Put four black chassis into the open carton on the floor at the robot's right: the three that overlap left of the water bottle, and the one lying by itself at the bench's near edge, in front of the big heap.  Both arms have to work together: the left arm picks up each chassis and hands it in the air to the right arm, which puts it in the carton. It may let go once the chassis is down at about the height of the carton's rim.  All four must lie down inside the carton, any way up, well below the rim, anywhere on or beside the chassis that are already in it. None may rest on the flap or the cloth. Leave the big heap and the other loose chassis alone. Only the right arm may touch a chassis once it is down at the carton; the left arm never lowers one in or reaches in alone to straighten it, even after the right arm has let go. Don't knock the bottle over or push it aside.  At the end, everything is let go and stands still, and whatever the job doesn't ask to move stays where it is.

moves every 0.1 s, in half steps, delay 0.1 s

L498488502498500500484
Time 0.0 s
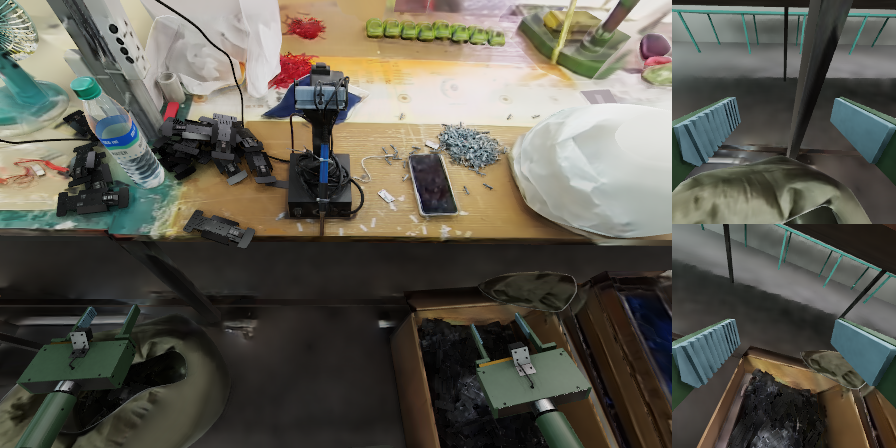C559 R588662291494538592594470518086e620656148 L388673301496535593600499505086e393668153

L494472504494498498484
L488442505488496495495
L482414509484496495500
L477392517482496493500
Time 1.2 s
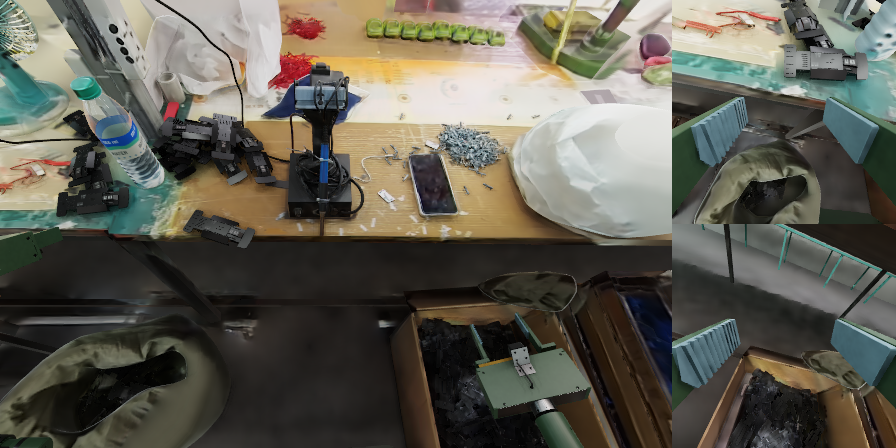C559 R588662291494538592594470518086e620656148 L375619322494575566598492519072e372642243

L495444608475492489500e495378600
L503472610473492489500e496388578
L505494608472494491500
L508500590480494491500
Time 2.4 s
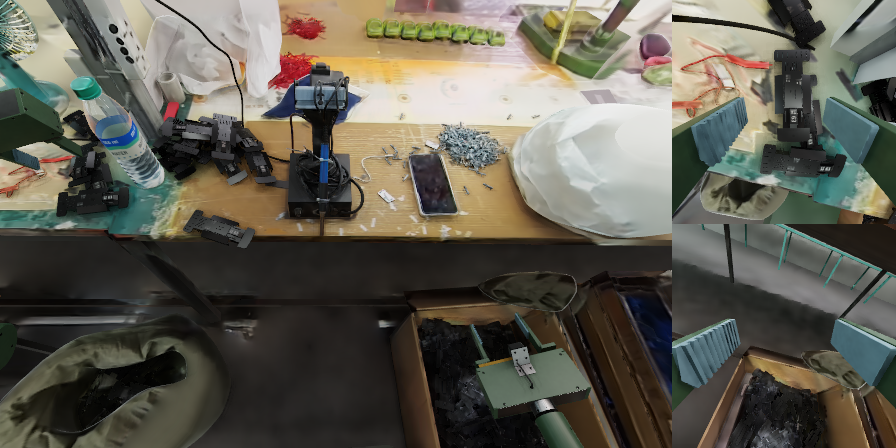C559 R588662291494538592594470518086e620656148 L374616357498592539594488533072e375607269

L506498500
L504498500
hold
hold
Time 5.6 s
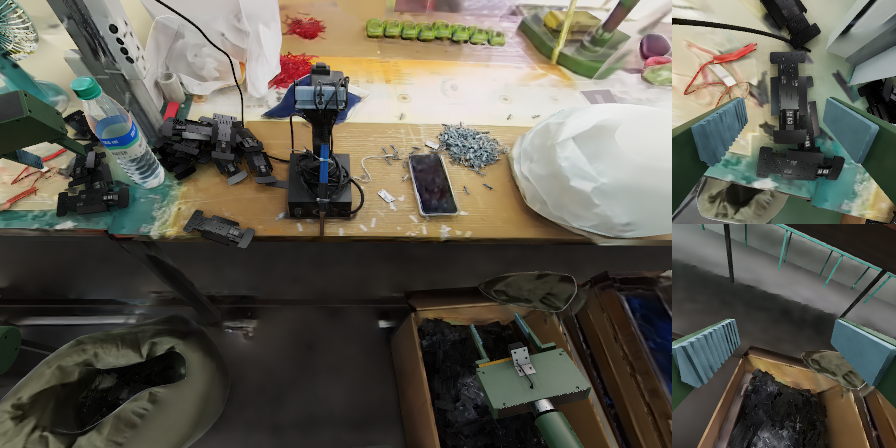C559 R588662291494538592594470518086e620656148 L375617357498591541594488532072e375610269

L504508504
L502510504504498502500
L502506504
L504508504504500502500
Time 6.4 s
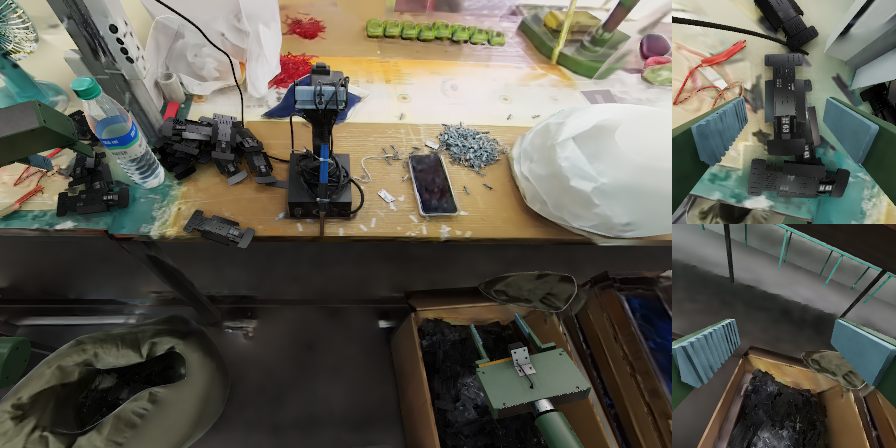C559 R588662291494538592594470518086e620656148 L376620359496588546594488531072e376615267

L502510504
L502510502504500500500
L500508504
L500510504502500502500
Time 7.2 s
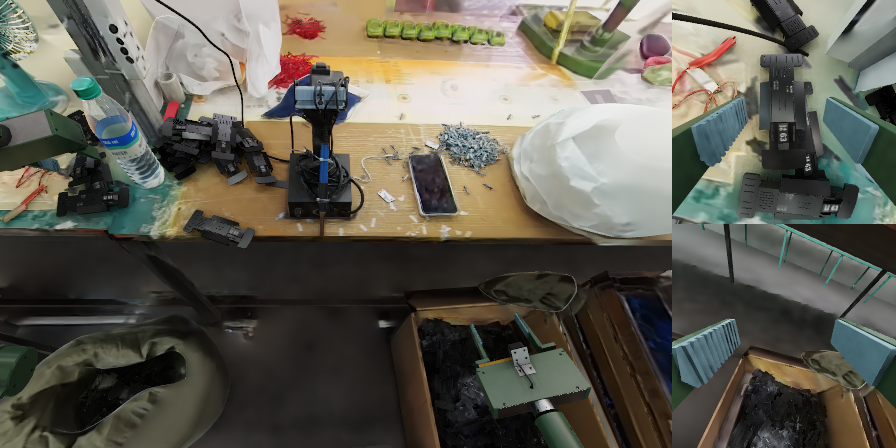C559 R588662291494538592594470518086e620656148 L376624361494586550594488531072e376618265

L500512502
L500510504
L500508504
L498506502
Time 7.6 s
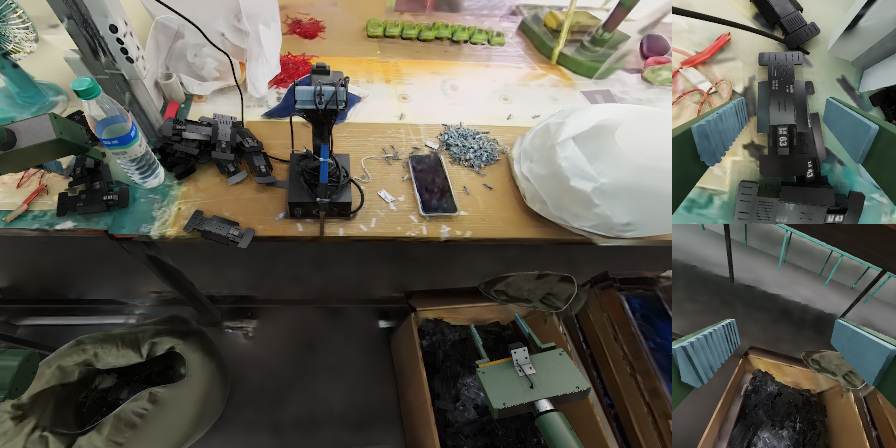C559 R588662291494538592594470518086e620656148 L377625362494586551594488531072e376619264

L498508502
L500504502
hold
hold
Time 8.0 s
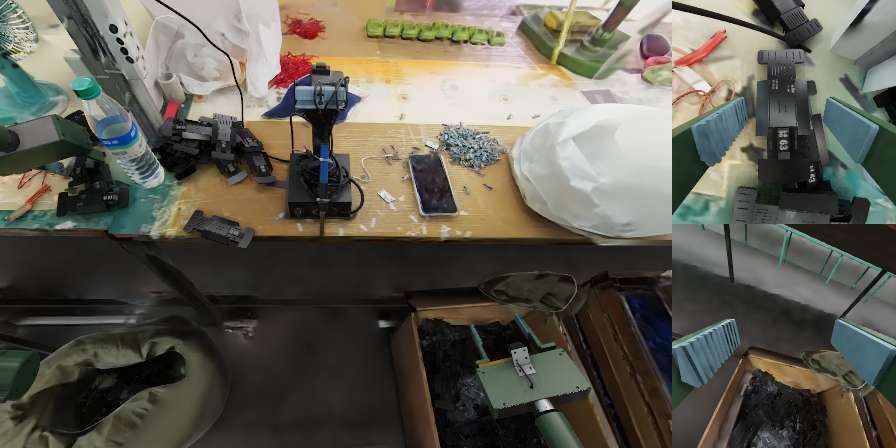C559 R588662291494538592594470518086e620656148 L377626362494586551594488531072e376620264

hold
hold
hold
hold
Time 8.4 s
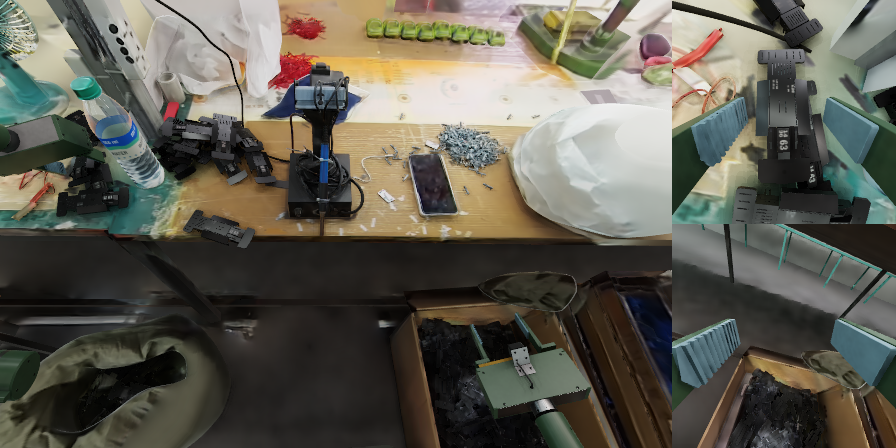C559 R588662291494538592594470518086e620656148 L376626362494586551594488531072e376620264

hold
hold
hold
hold
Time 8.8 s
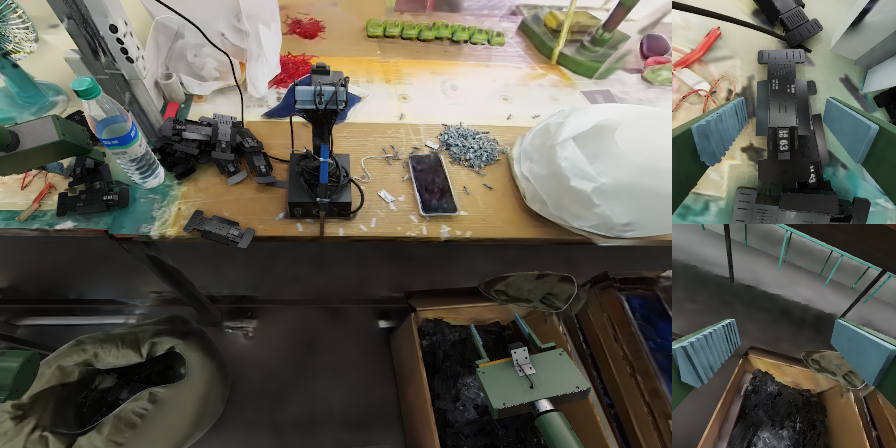C559 R588662291494538592594470518086e621656148 L376626362494586551594488531072e376620264

R494498500498496500494 L498506498500500500460
R488496499498494500494 L494510498500500500460
R478488501496486498500 L496506498500500500460
R466484502492478498500 L500502500500500500467
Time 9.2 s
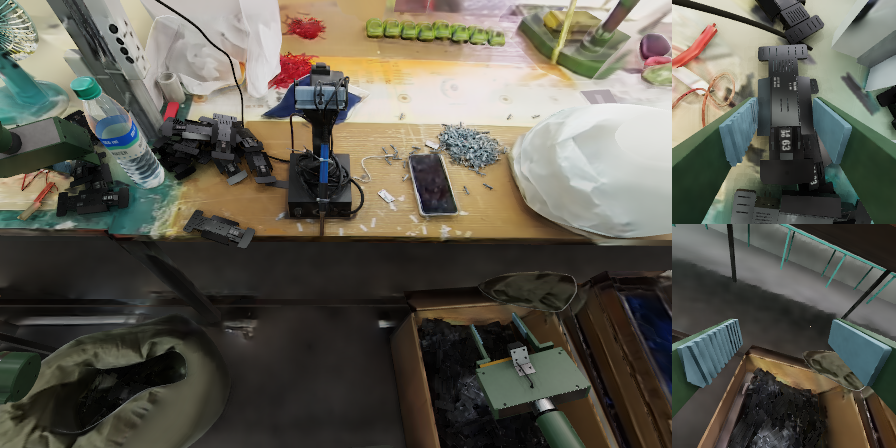C559 R586662291489540591592471524081e626655152 L377627362494586551594488531049e376620264

R458478502490474498500 L500500500500500500467
R452474502490472498500 L500500500500500500467
R452474504490470496500 L502492492
R452474504490470496500 L505482486
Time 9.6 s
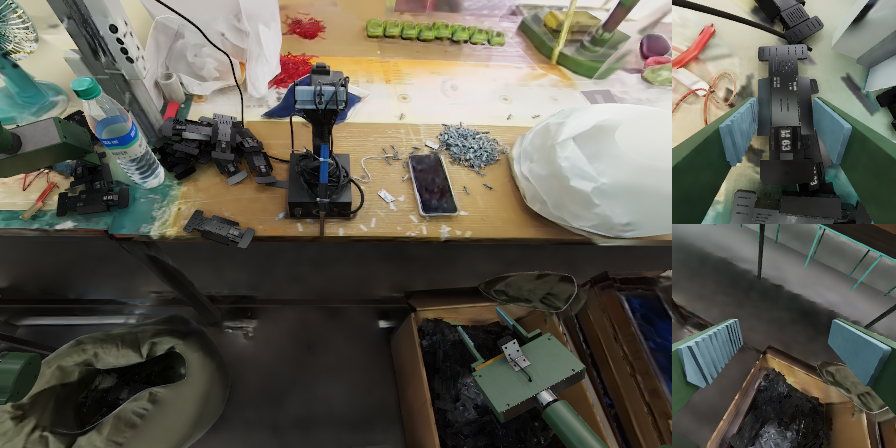C559 R576657291471548583585472545081e639653166 L377627361494586551594488531049e376620264

R452472504490470498500 L512462467
R450472502490470498500 L517444449
R450472502490470498500 L528448421502514500490
R452472504490470498500 L539456396506528500490
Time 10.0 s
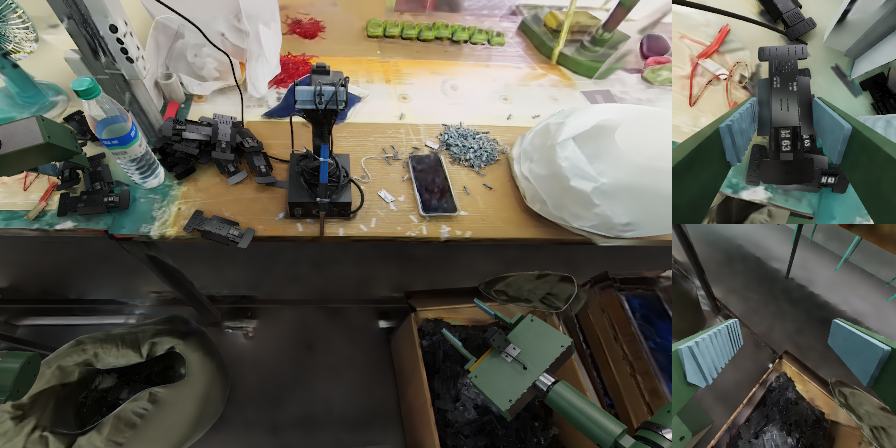C559 R565652291454555570571475566081e647651186 L381616350496585552595488527049e376622262

R450472504490470498500 L546482382510540498490
R450472504490470498500 L550502380510548498490
R452472504490470498500 L573514396510550500490
R452472504490470498500 L598522413512550501490e482550453
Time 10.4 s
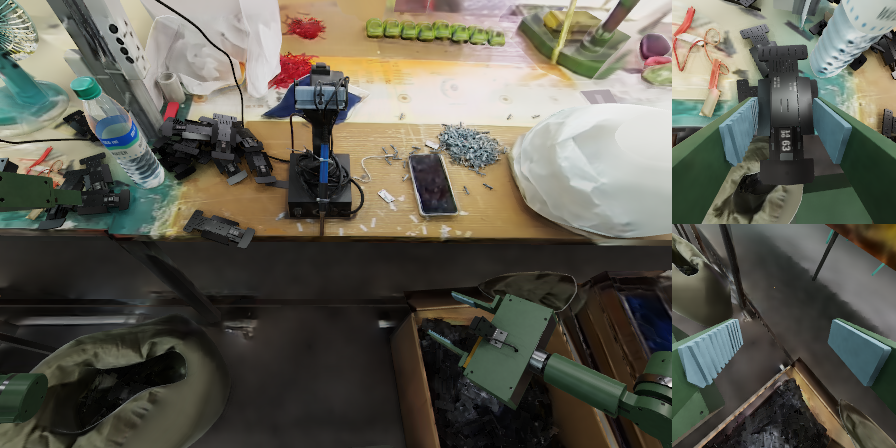C559 R554647291442562553554480582081e647649206 L392615326515581556599487493049e374632255

R450472504490470498500 L610524427512550501490e476540457
R450472504490470498500 L615530438510552500490
R448472501490470498500 L619530446506550502490
R448472501490470498500 L623530450504550502490e505516488
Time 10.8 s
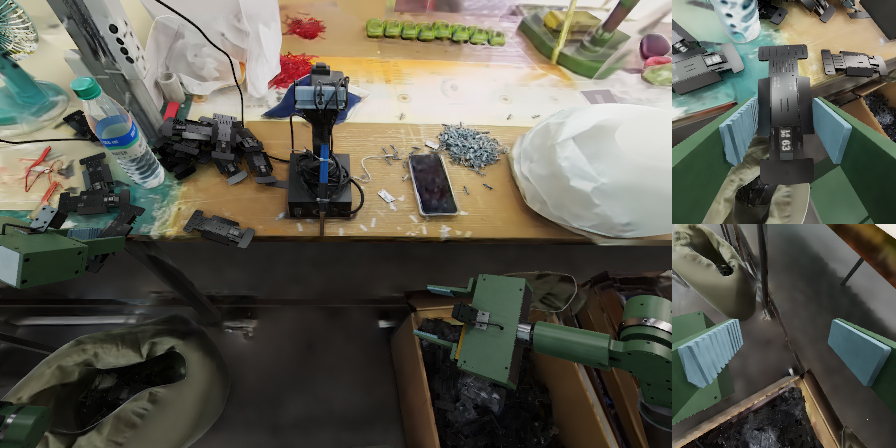C559 R544642292433567533533486593081e640648226 L418621312536578552589489455049e374640248

R450472502490470498500 L624528456504552502490e498508494
R448474499490470498500 L624530458504552504490
R446480499490470498500 L626528460504550504490
R446484499490470498500 L628530462504552504490
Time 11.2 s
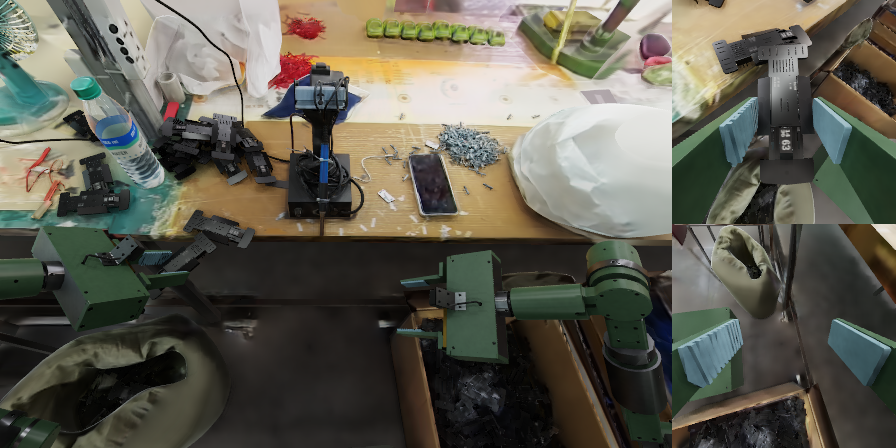C559 R533638292430570512511494599081e629644243 L445627303551578537564494424049e379642248

R442488499490474498500 L628528464504552504490
R440490499492478500500 L626528466504550504490
R436498497496488500500 L624530468504550502490
R432504497 L620526470504548502490
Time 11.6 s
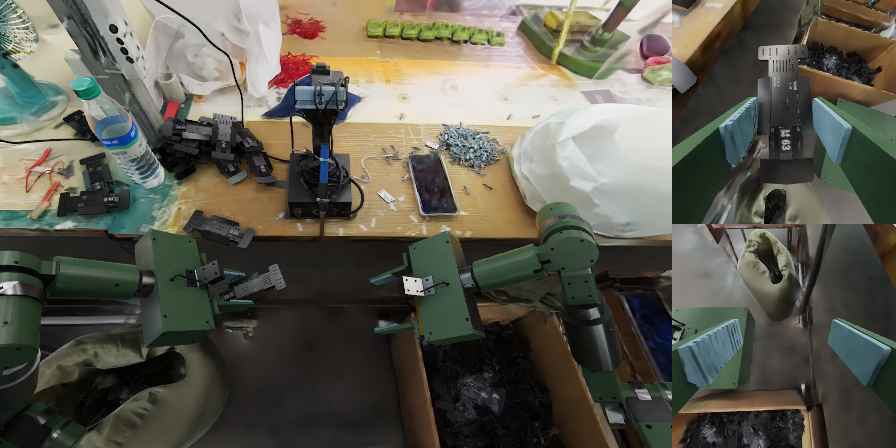C559 R520636291430571497495500600081e618642254 L473634295560578517530498405049e390642251

R438508497 L599520475504538502490
R446510497 L579516478504532502490
R460512498 L553510485502522502490
R468510498 L530506491500512500490
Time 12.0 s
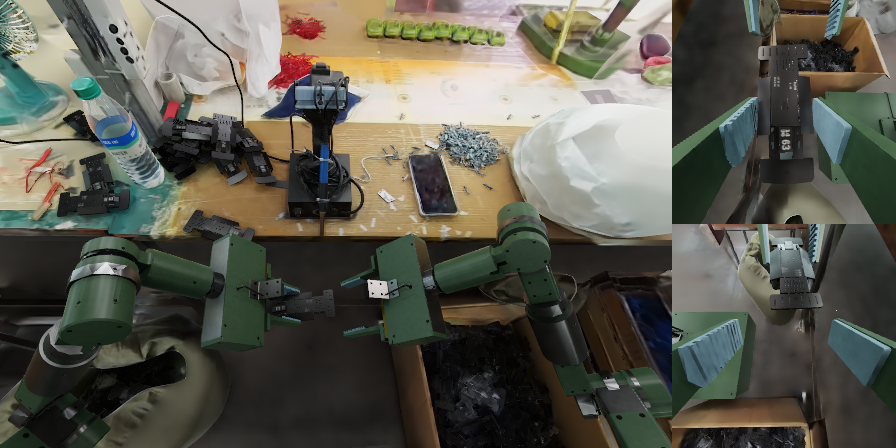C559 R509638290430571496495500600081e610642257 L491639291560580503505500400049e399640254

R478506499 L514502497
R488504499
R496502500
Re490506498
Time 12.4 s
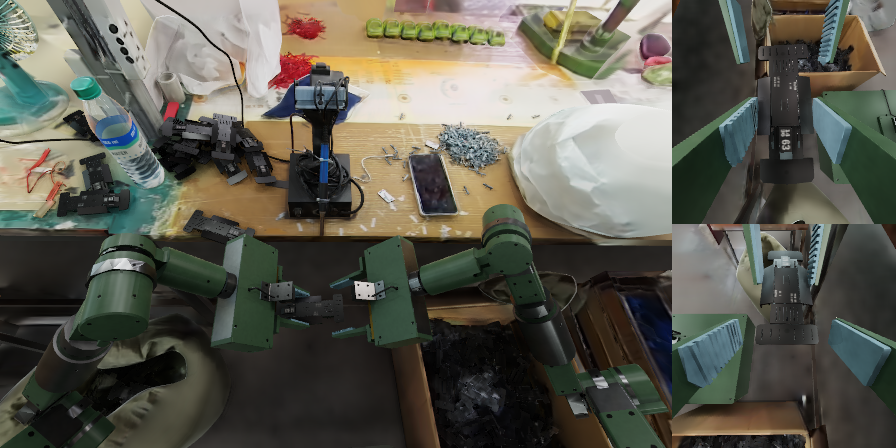C559 R506639290430571497495500600081e607643257 L492639290561579502503500400049e400640254

Re490506498
hold
hold
hold
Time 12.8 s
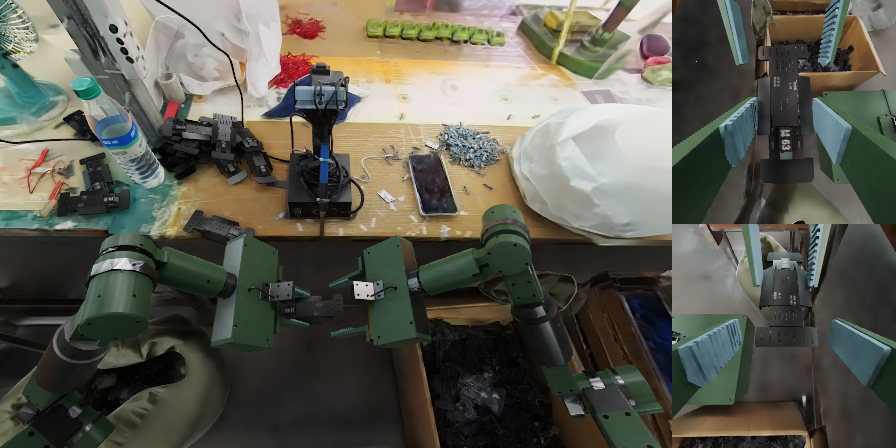C559 R505639291430571497495500600081e606643257 L492638290561579502503500400049e400640254

hold
hold
hold
hold
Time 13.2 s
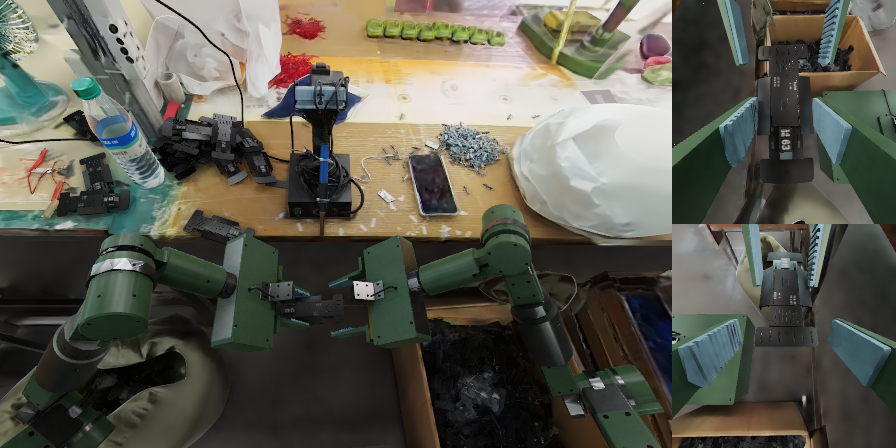C559 R505639291430571497495500600081e606643257 L492638290561579502503500400049e400640254

hold
R498502502500500500460
R494504504500500500460
R496502502500500500460
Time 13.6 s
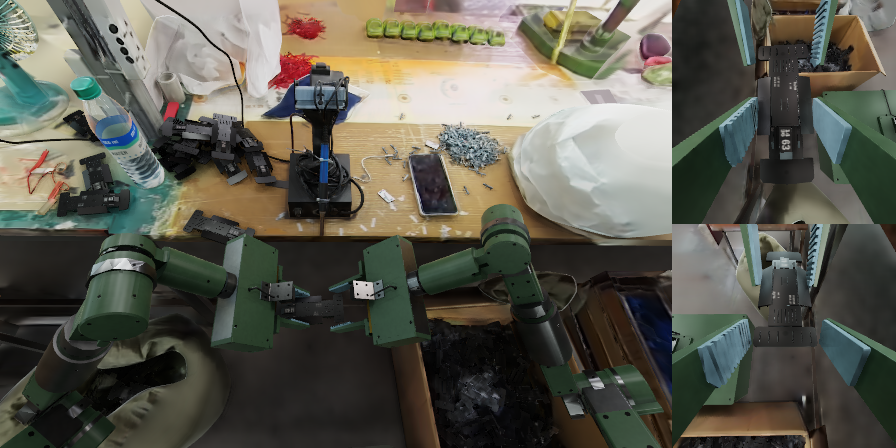C559 R505640291430571497495500600050e606643257 L492639291561579502503500400049e400640254

R500500500500500500466
R500500500500500500466
R500500500500500500466
hold
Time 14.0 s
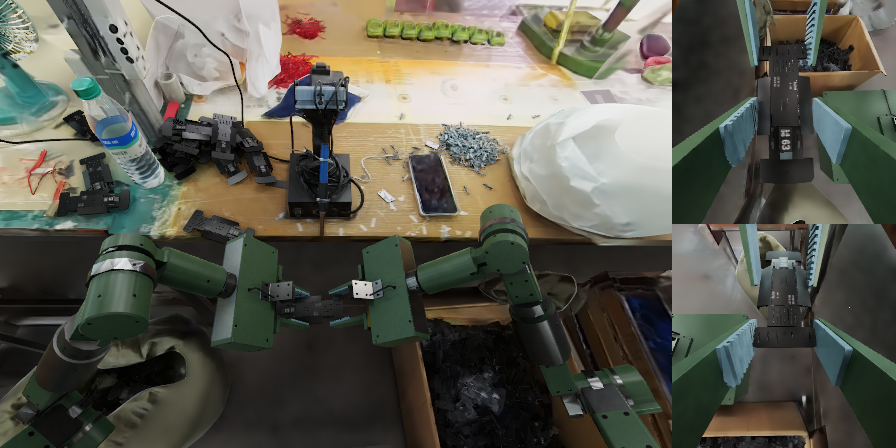C559 R505640291430571497495500600050e605644257 L492639291561579502503500400049e400640254

hold
hold
hold
hold
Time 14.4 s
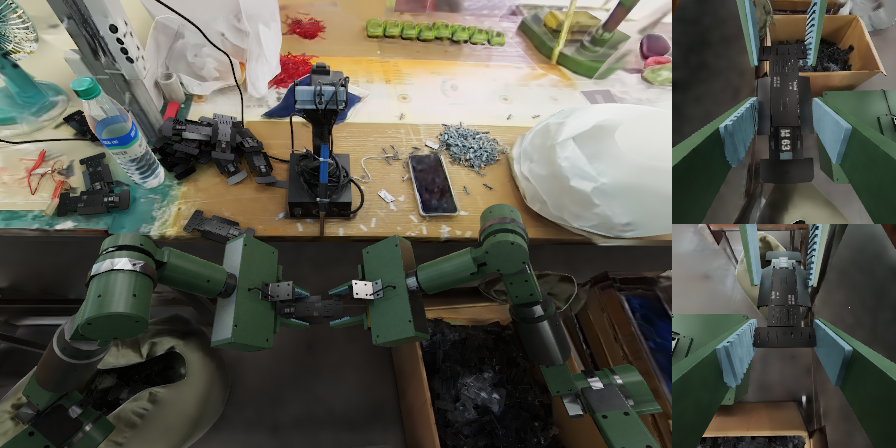C559 R505640291430571497495500600050e605644257 L492639291561579502503500400049e400640254

hold
hold
hold
L500500500500500500522
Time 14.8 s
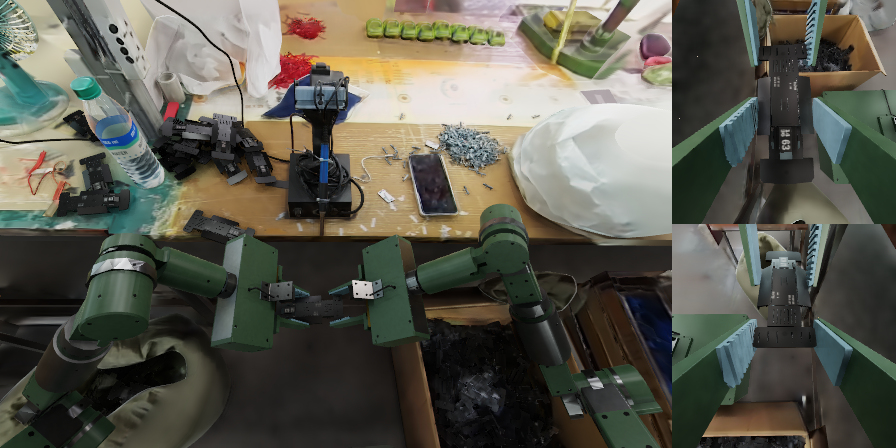C559 R505640291430571497495500600050e605644257 L492639291561579502503500400049e400639254

L500500500500500502522
L500500502500500502514
hold
hold
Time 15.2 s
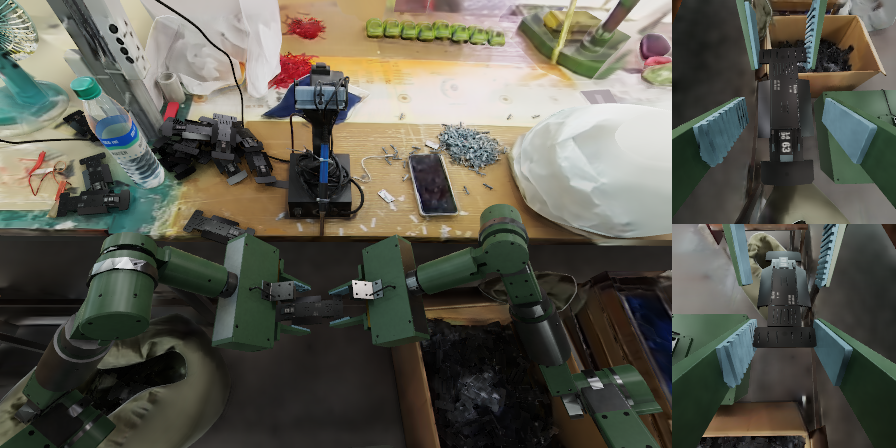C559 R505640291430571497495500600050e605644257 L492638291561579502503500400070e400639255

hold
L492490500
L482478499
R510508498500504500490 L456462508
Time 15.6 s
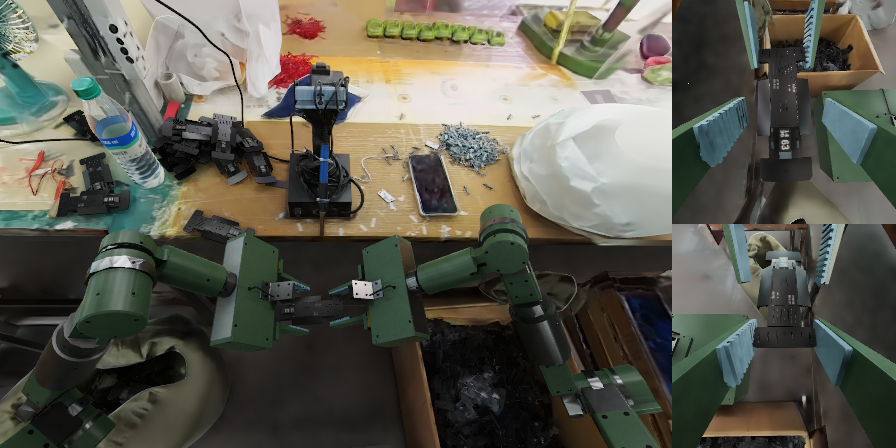C559 R505640291430571497495500600050e607644256 L491636290561579501502500400070e399638256

R524516497500506500490 L431450515
R552536495500514500490 L408460533504496500500
R575552490500522500490 L389472551508496500500
R597568487498528500490 L385484556508496500500
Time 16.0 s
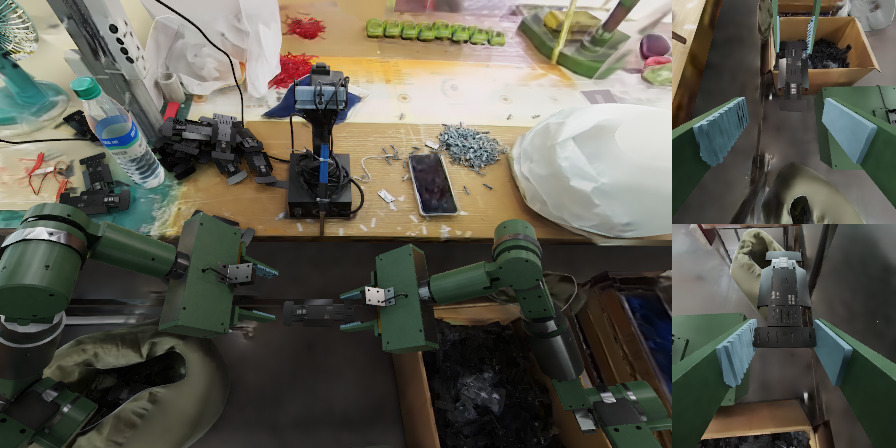C559 R515647289430571504505499600050e616648246 L472627297561579505504503400070e389634258

R609576485498532500490 L385490558508494500500
R613580484498534498490 L385490558508494502500
R613582482498532498490 L385490558508496502500
R611582481500532500490 L385490558508496500500
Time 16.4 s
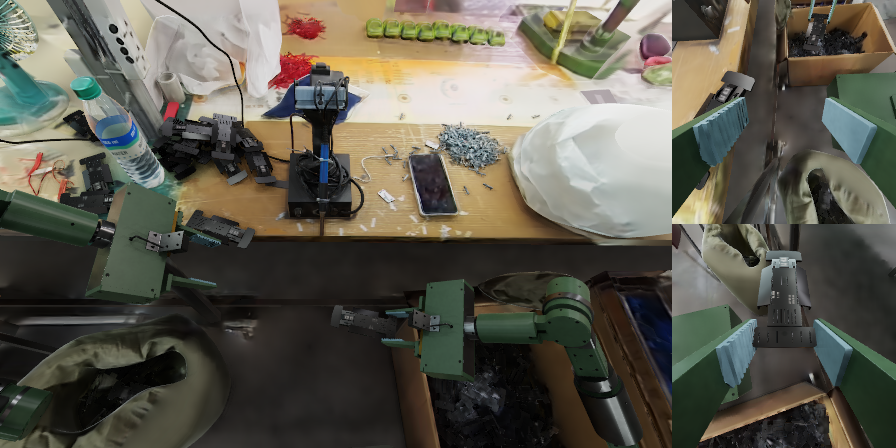C559 R538662287432571520529500596050e634653219 L447625309560579512507510401070e373630256

R609584479498532500490e564496349 L387490556506494500500
R609590479498532500490e551488352 L383490558506494500500
R605590479498532500490 L385488558508496500500
R601590477498532498490 L385490558508496502500
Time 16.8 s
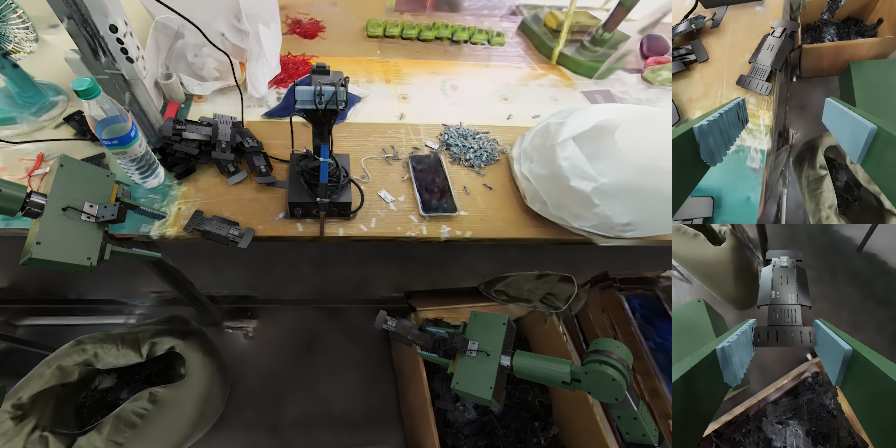C559 R560680283439570536551500586050e646651189 L423623322560578518509515402070e360625254

R599594477498532498490 L385490558508494502500
R595598477498532500490 L389490557506494500500
R591600474498532500490 L393490553506496500500
R587602478498532500490 L412490544506496500500
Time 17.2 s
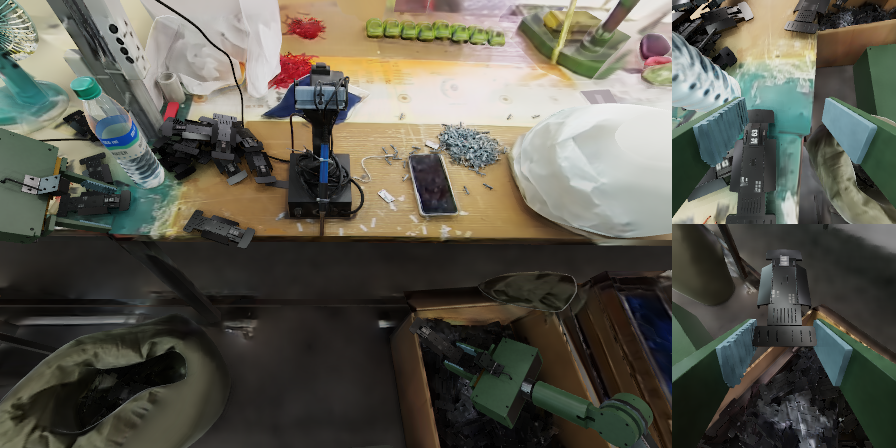C559 R581700280450571550570499571050e649646167 L398621334558578524512521403070e351618253

R583604478498532500490 L428490536
R579608478498532500490 L453494524502498500500
R573610478500532502490 L473496515
R565612481500532502490 L488498505
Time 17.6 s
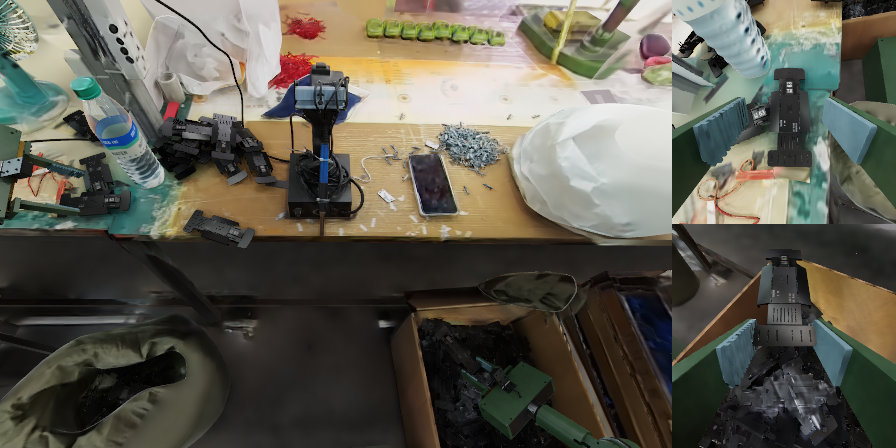C559 R599723276464571561585499552050e643646155 L387620339558577526514523404070e347613253

R555610481498530500490
R539592484498524500490
R529576489500520502490
R518550493500514502490
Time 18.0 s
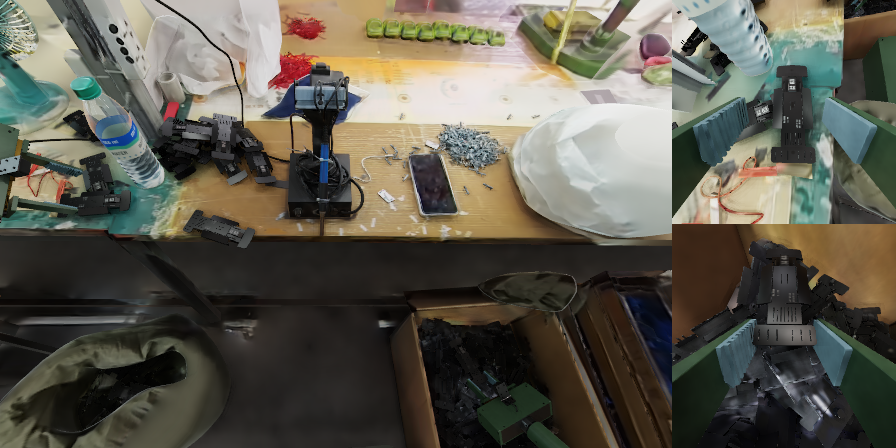C559 R610744272476571566594499535050e636650152 L387620340558577526514522404070e347612254

R508526498500508502490
R506512498
hold
hold
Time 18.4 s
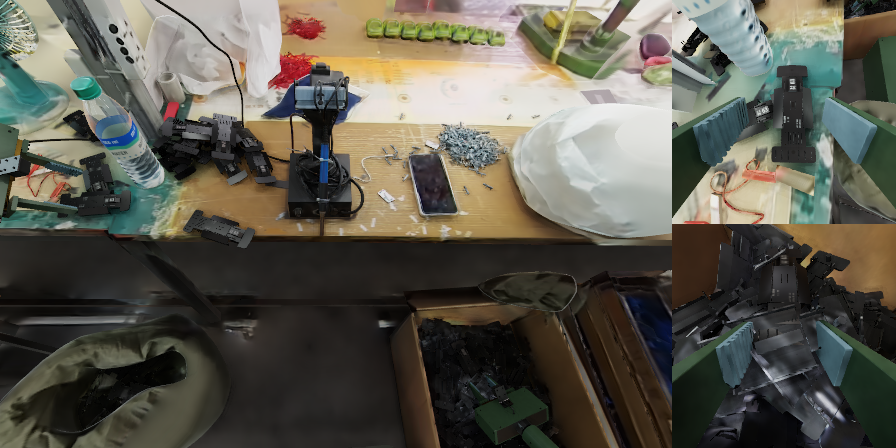C559 R611748272478571567595500532050e634652152 L387620340558577526514522404070e347612254

hold
hold
hold
hold
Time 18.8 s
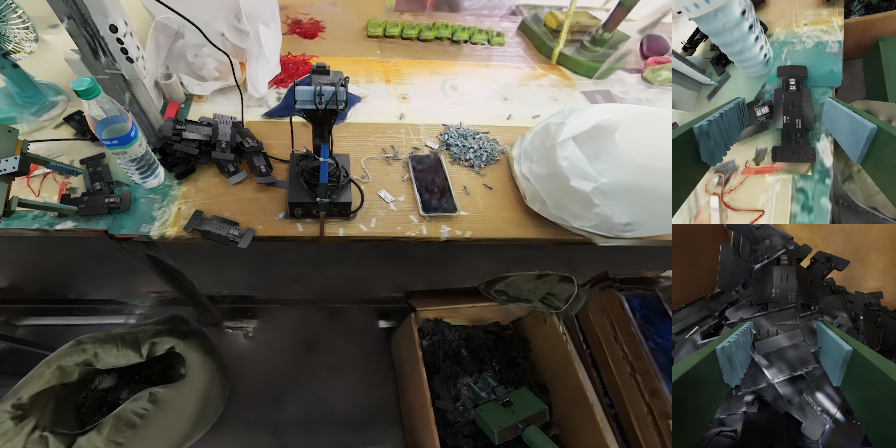C559 R611748272478571567595500532050e634652152 L387620340558577526514522404070e347612254

hold
hold
hold
R498500500500500500531 L500506500498500506492
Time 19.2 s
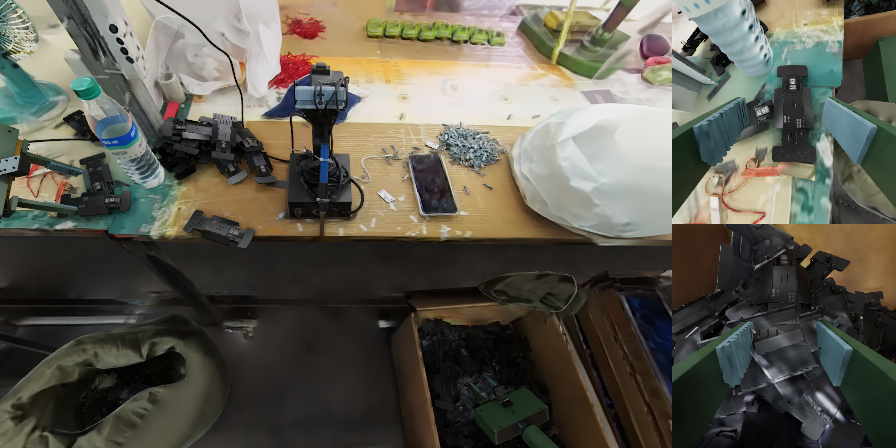C559 R611748272478571567595500532050e633652152 L387620340558577526514522404070e347612254

R500500500500500498531 L500510500493498512492
R500500500500500500522 L500506500494498510500
L500506500494500510500
L500508498491498514500
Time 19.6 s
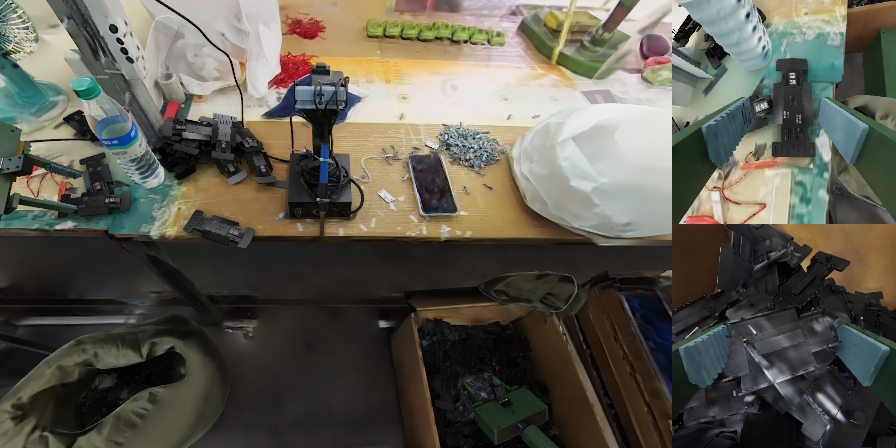C559 R611748272478571567595500532080e633652152 L386621340551583523513519403063e347610255

L500506498494498510500
L500506500494500510500
L500510500491498514500
L502506500496498510500
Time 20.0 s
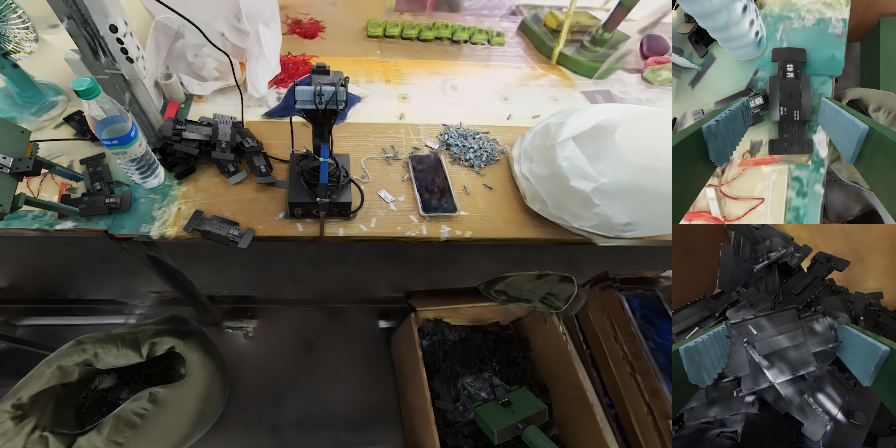C559 R611748272478571567595500532080e633652152 L386623339543588519513515402063e349607258

L500506498494500510500
L500510498491500514500
L502506500494498510500
L502506500
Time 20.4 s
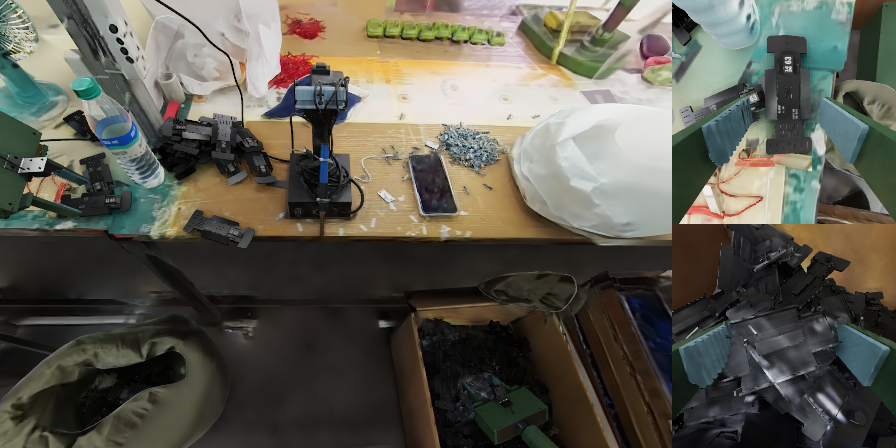C559 R611748272478571567595500532080e633652152 L386625339536592515513511401063e350604260

L502508500
L502510500
L502508500
L502508500
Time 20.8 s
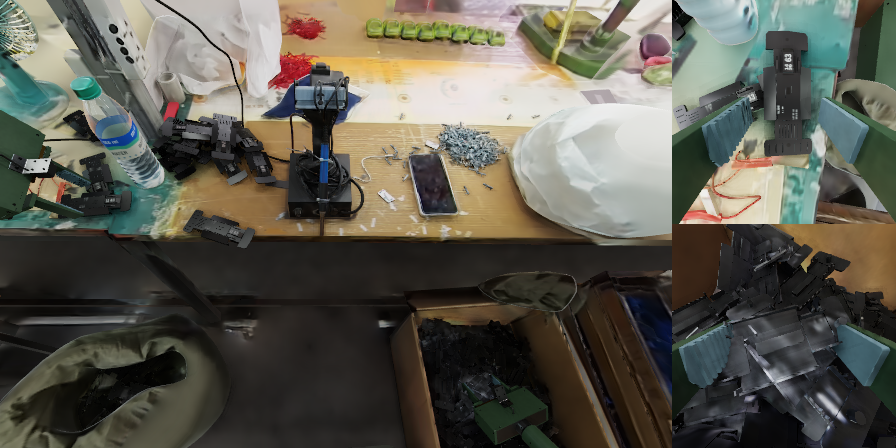C559 R611748272478571567595500532080e633652152 L386626339536592514513510401063e351604260

L502508500
L504510500
L502508500e510512500
L502506500e510512502
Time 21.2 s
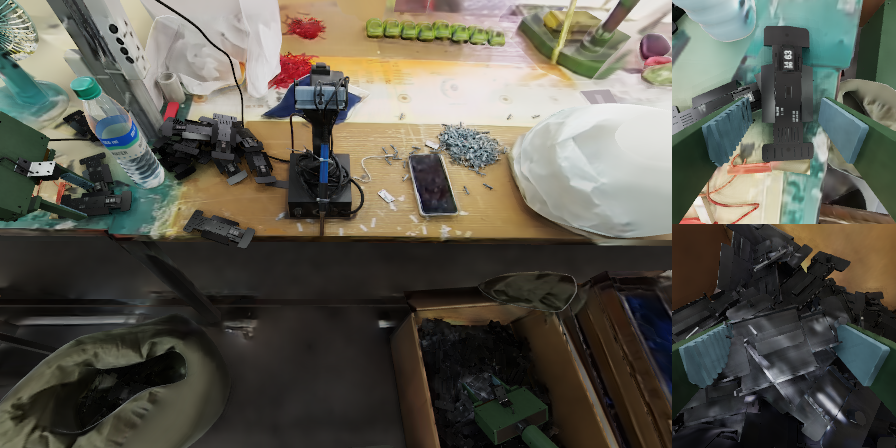C559 R611748272478571567595500532080e633652152 L387628339536592515514510401063e351606260

L504506500
L502504500
hold
hold
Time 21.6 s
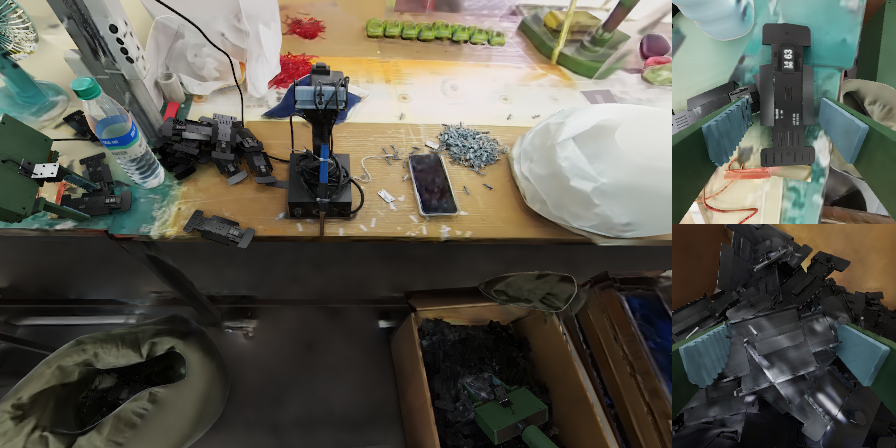C559 R611748272478571567595500532080e633652152 L387629339536592514514510401063e353607260

hold
hold
hold
hold
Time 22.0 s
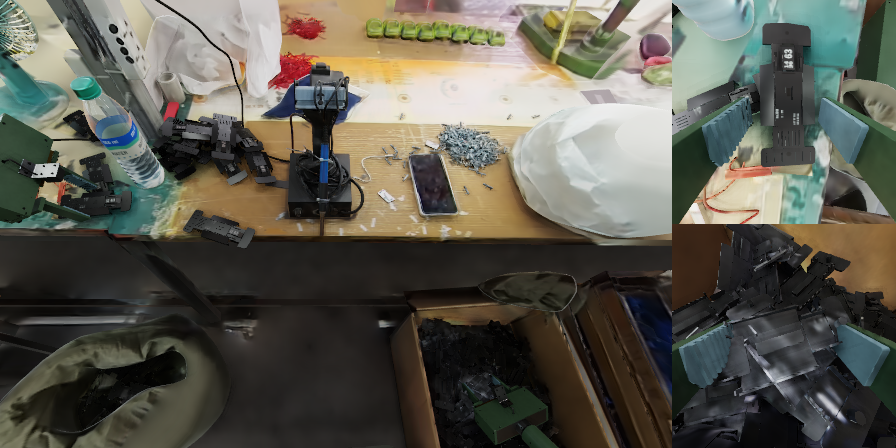C559 R611748272478571567595500532080e633652152 L387629339536592514514510401063e353607260

hold
hold
hold
hold
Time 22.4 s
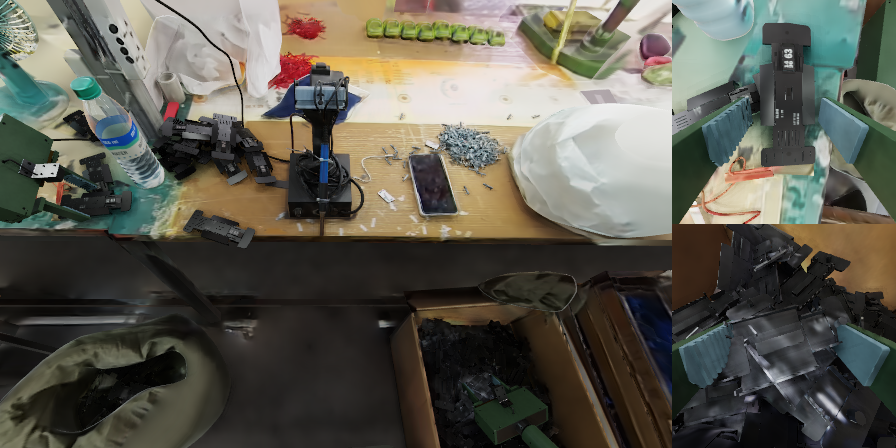C559 R611748272478571567595500532080e634652152 L387629339536592514514510401063e353607260

R496490502500498500500 L506504496500500500460
R490478503500494500500 L510508495500500500460
R482450507500486498500 L506506496500500500467
R473426511500480498500 L502502498500500500467
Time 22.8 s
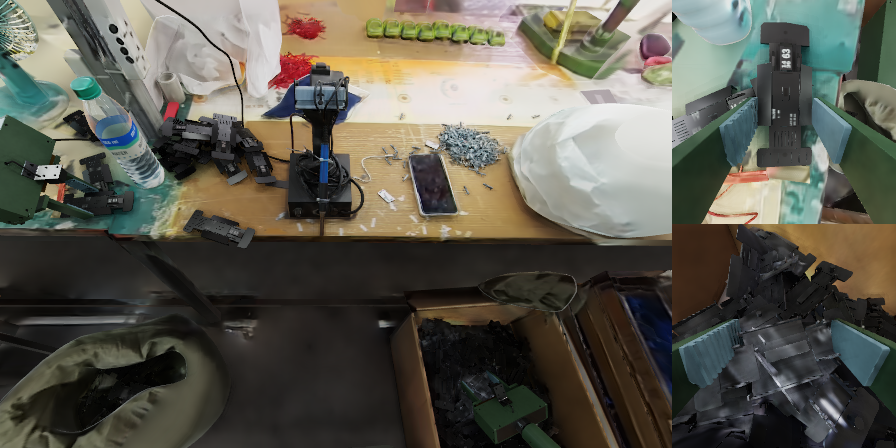C559 R608742273474571565593500536080e636650153 L389629339536592515513511401049e353608260

R465412512500474498500 L500500500500500500467
R457402514500472500500
R453398514502470500500 L500490500
R451400514502470498500 L500480498
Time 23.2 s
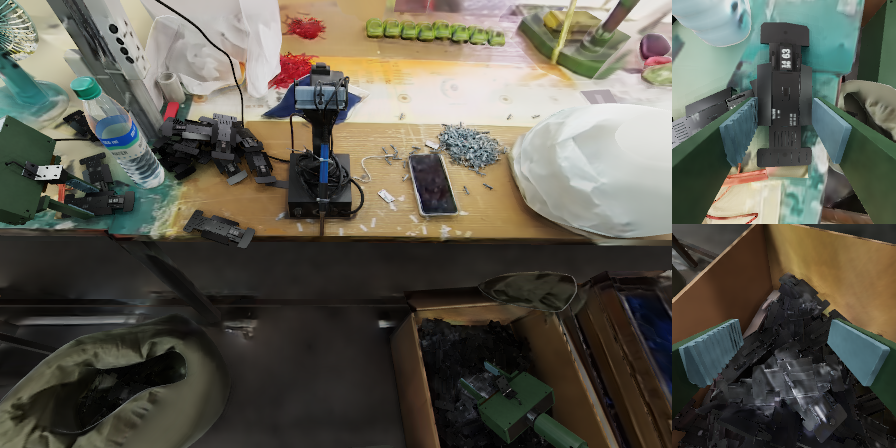C559 R598722275461571559583500555080e645645156 L389629339536592515513511401049e353607260

R449402515500472498500 L505456488
R447402517500472500500 L511436481
R441402517502470500500 L540456452
R439406519502470498500 L566480423498502500490
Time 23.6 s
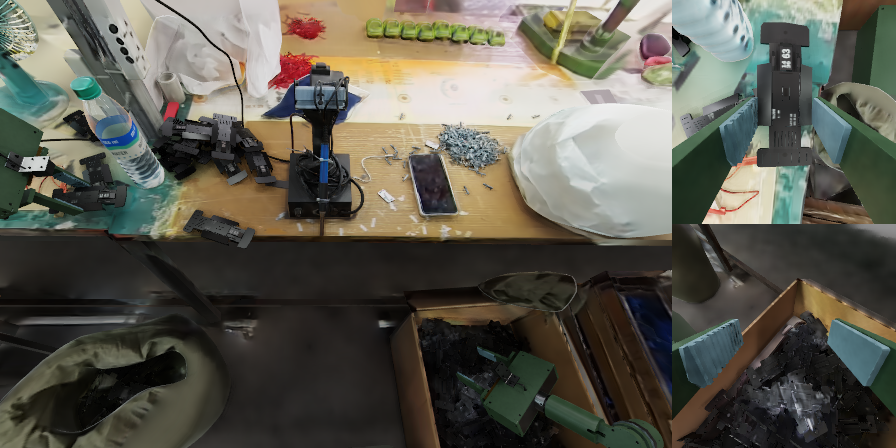C559 R586700278449571549570500572080e653642166 L393618333536592516514511402049e354606261

R435408519500470498500 L584504422
R433408521502472500500 L594518431498502498490e507536488
R431410521502472500500 L603524439496502498490e508526492
R427410520500470500500 L607524445496504498490
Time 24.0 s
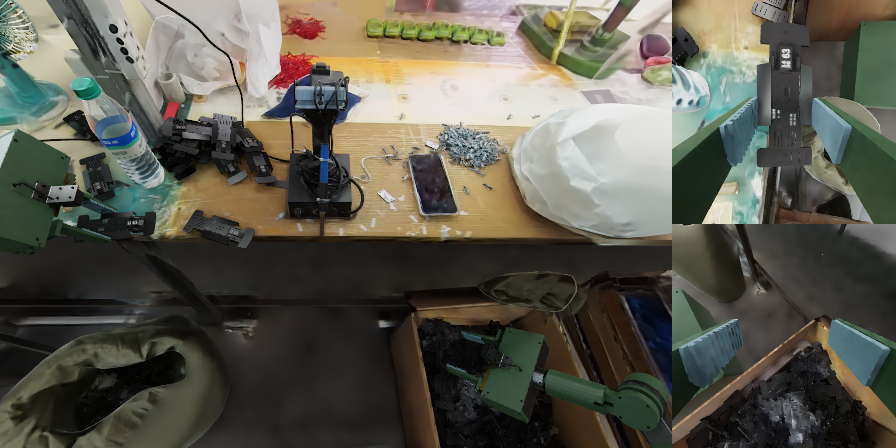C559 R572681282440571537552500585080e654644184 L412621318536592512513508401049e358613260

R425410522502470500500 L609524451496504498490
R421412522504472500500 L610524453494504500490
R419416520502472500500 L612524456494504502490e545504518
R419416520502470500500 L614522460494504502490e545498520
